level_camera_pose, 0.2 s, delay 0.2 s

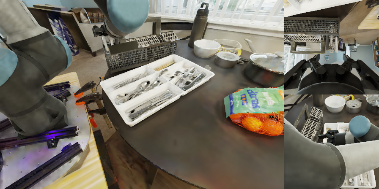R -124 137 506, -35 37 86, -92 2 -38, 85. Camera 382, -2 70 71, 100 3 0
R469534377465537586408502462085

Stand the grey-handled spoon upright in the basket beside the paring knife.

done
